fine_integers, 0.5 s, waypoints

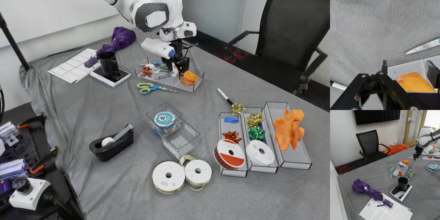R 724 -109 121, 7 -1 -100, -12 99 -2, 60. Camera 269 -721 619, 40 62 -67, 81 -58 -6
72444,-10887,12116,-1930,30674,-188,5988

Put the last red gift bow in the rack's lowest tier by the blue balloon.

72347,9666,10769,-6835,30649,49,5981
